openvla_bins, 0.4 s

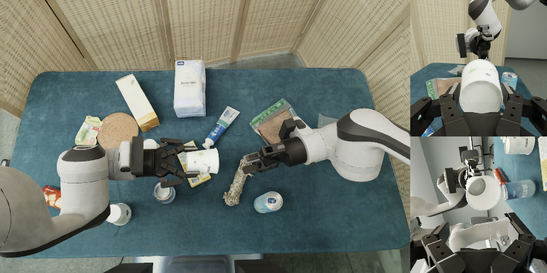R 109 78 658, -96 28 -2, 11 42 90, 85. L -32 69 674, 99 -1 16, 7 92 -38, 58. Camera 876, 2 -33 -94

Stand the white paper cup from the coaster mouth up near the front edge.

124 127 132 137 113 120 255 138 136 124 132 140 126 171
